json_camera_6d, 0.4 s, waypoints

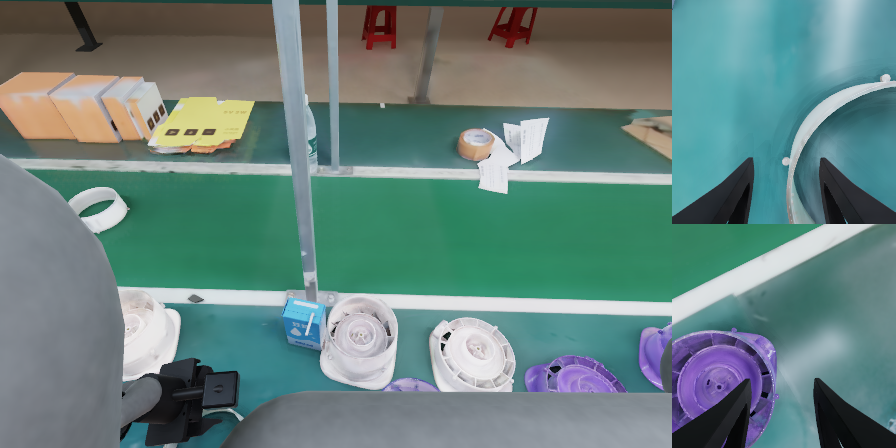R 685 165 469, 38 30 88, 84 30 -46, 39. L -190 286 524, 41 49 76, 8 82 -57, 41. Base. Camera 614, 0 -69 -72
{"right": {"position": [0.685, 0.165, 0.469], "rotation": [0.397, -0.907, 0.141, 0.837, 0.295, -0.460], "gripper": 0.039}, "left": {"position": [-0.190, 0.286, 0.524], "rotation": [0.906, -0.302, -0.296, 0.085, 0.816, -0.572], "gripper": 0.041}, "base": [0.000, 0.000, 0.000]}

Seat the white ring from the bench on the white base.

{"right": {"position": [0.685, 0.165, 0.469], "rotation": [0.399, -0.906, 0.137, 0.832, 0.296, -0.469], "gripper": 0.040}, "left": {"position": [-0.189, 0.289, 0.528], "rotation": [0.904, -0.307, -0.299, 0.082, 0.809, -0.582], "gripper": 0.027}, "base": [0.000, 0.000, -0.001]}
